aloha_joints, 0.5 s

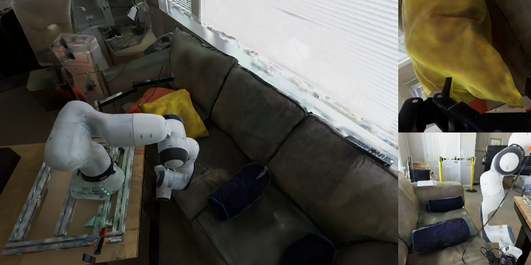R joints 3 94 6 -106 98 97 97, 221 313 260, 4 100 -9, -46 -6 -88, 88. Camera 363 -429 1353, 6 62 -78, 99 -10 0
[0.055, 1.648, 0.098, -1.850, 1.712, 1.700, 1.687, 1.00]

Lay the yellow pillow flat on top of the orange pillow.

[0.056, 1.648, 0.098, -1.850, 1.712, 1.700, 1.687, 0.51]
